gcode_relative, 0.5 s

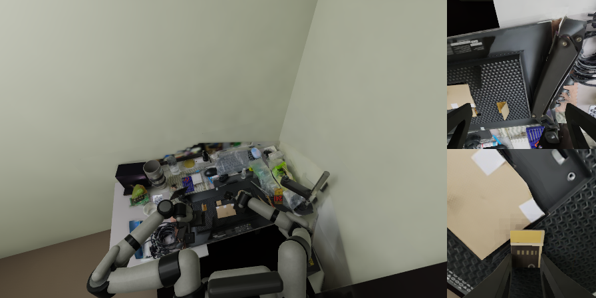R 443 -67 69, 10 12 -99, 85 -53 2, 26. L 314 191 225, 4 0 -100, -2 100 0, 88. Camera -48 43 1222, 64 -4 -77, -8 -100 -2

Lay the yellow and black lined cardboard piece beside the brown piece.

T1 G91 G1 X5.7 Y13.2 Z14.1 A-6.7 B-2.5 C19.0 S20.4
